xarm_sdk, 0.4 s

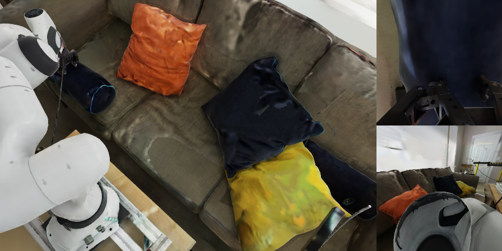R 310 667 290, 0 -1 -100, 100 4 -1, 41. Camera 87 -297 1316, 33 30 -89, 67 -75 0
arm.set_servo_cartesian([309.8, 667.1, 290.0, -179.7, 0.3, 92.3])
arm.set_gripper_position(401)

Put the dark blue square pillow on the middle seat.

arm.set_servo_cartesian([303.3, 677.3, 292.8, -179.8, 0.1, 90.4])
arm.set_gripper_position(849)
